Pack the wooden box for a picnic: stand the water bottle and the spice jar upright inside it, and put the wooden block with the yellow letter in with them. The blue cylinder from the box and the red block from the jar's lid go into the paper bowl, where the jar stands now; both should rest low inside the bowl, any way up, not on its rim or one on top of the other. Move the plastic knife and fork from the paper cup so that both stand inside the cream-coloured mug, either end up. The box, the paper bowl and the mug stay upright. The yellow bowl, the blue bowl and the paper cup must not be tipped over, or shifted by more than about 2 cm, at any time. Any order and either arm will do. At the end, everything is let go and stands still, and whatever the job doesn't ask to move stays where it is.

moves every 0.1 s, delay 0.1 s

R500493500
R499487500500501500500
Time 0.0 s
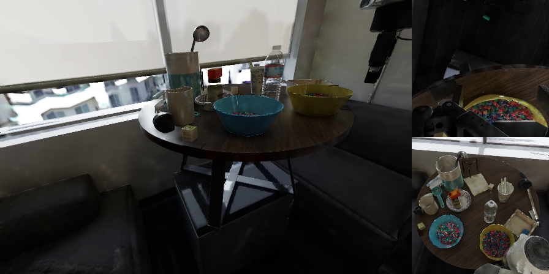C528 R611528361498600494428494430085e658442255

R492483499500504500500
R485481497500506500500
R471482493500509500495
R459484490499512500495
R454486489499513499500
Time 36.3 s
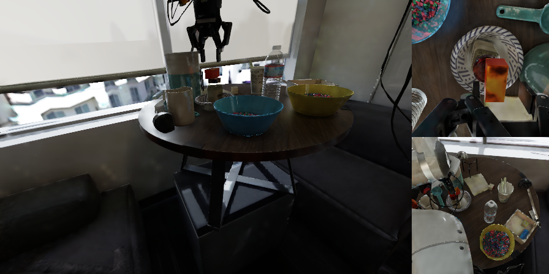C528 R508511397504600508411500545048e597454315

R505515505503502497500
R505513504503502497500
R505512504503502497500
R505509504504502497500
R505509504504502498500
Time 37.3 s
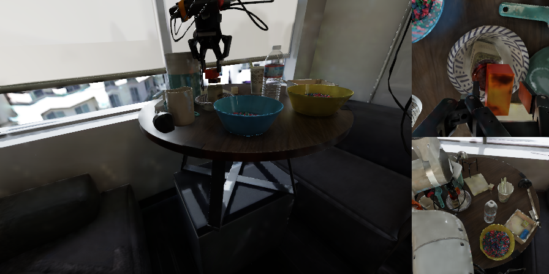C528 R508519398504600508410500545048e598454315

R505501503503502498500
R505501503503502498460
R504500502503502498460
R503500500502501498460
R501499499502501499464
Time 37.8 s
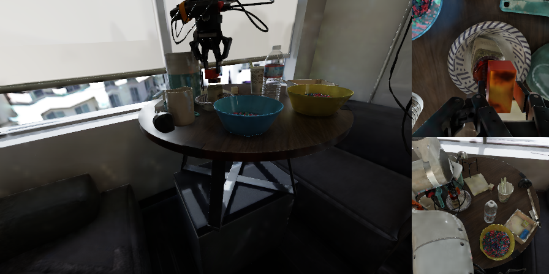C528 R509519399506599510411501546033e598454315

R501499499501500499471
R501499499500500500472
R500499500500500500472
hold
hold
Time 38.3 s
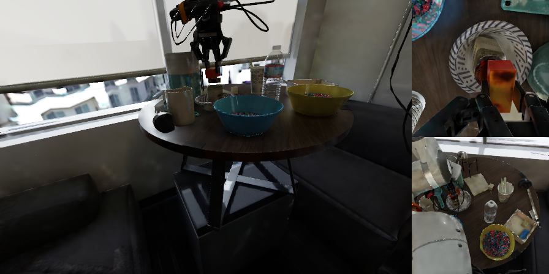C528 R509519399507599511411501546029e598454314

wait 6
R499488500
R499476500
R501464501
R504456502
R509458506
R513464511
R520474519
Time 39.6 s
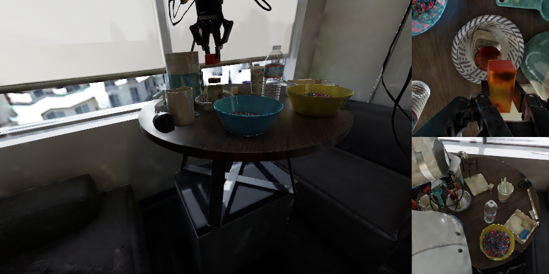C528 R510507400506599513412499548029e598453314

R525481526498498498490
R530490532498498499490
R532496535497498499490
R530501532497497499490
R528508531497497499490
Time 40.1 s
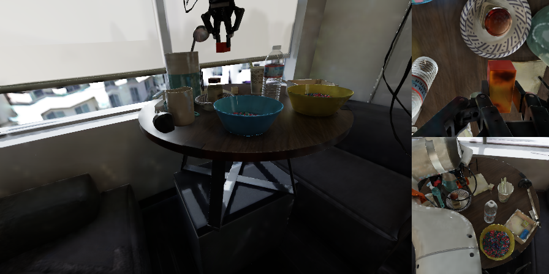C528 R521500409507599514413499549029e600454317

R527513530497497500490
R517513522497497501490
R515520521497497501490
R514527520497497502490
R513538519497497502490
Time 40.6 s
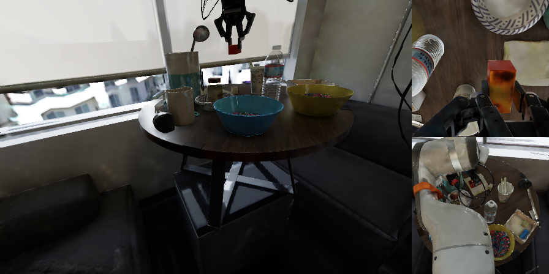C528 R531503419509599514413501549029e602454320

R512546517497497502490
R508539512497497502490
R504541506497497502490
R502543503498497503490
R501547502498497503490
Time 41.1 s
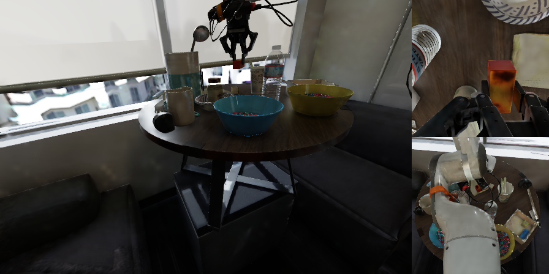C528 R536517425510599514412502548029e604454321

R501550500498498502490
R502548499497498502490
R500541499498499502490
R499534499498499503490
R498528500498499503490
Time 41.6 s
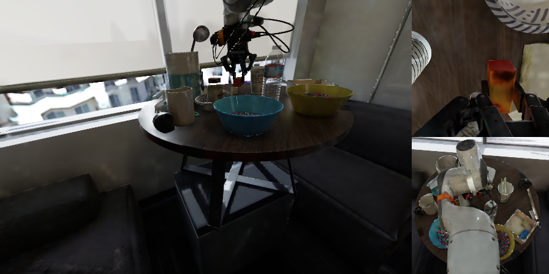C528 R536533425510599513412502547029e604455321

R498519500498500503490
R498517501
R498516501
R497516501
R497513501
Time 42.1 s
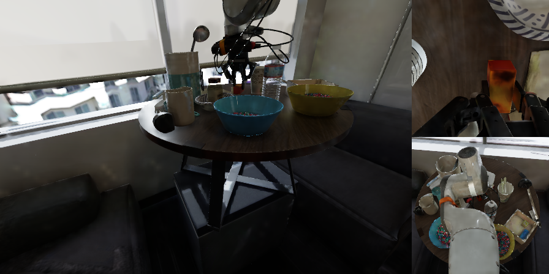C528 R537540425509599513411502546029e604455322

R496513502
R496512502
R496513502
R496515502
R496513502
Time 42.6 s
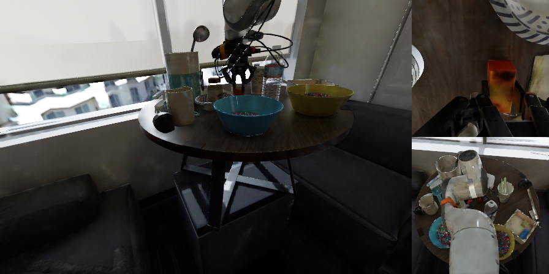C528 R537543425509599513411502546029e603455322

R496510502
R497507502
R497505502
R497504502
R498503502499500501514
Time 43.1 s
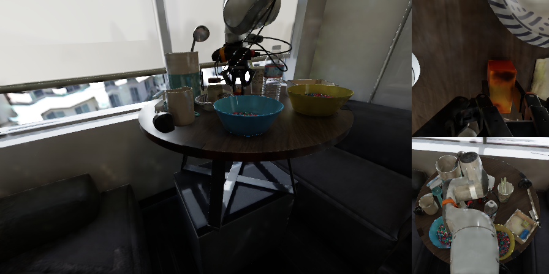C528 R537545425508599512412501547029e603456323

R498501501500499500514
R497500501500499500514
R497499500500499500508
R497499500
R498499500
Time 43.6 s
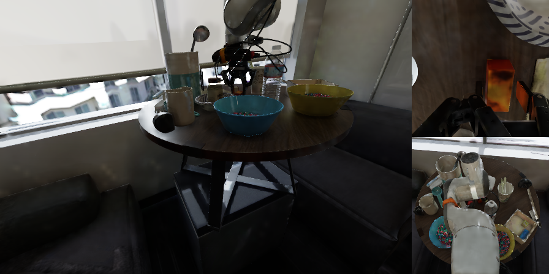C528 R536546425507599512412501547043e603456323

hold
hold
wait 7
R502489499
R502478497
R502473496
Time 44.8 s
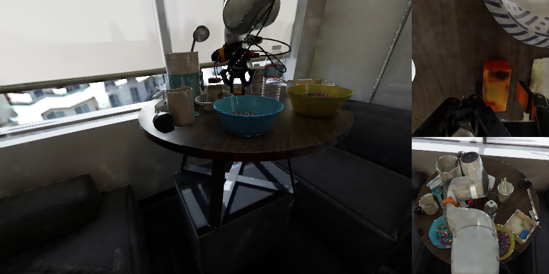C528 R536545425507599512411501546043e603456323

R502472494499501500500
R496470486498503501500
R490469478497505501500
R479465465496508502510
R469460455495510503510
